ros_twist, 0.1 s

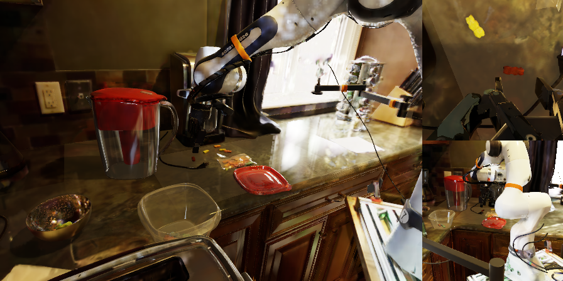R 660 -140 52, 11 8 -99, -58 81 0, 47. Camera 345 594 409, 30 -88 -38, -94 -34 4

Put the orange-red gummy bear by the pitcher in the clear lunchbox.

twist: {linear: {x: 0.003, y: 0.002, z: -0.053}, angular: {x: 0.01, y: 0.00, z: -0.31}}
gripper: {position: 0.047}
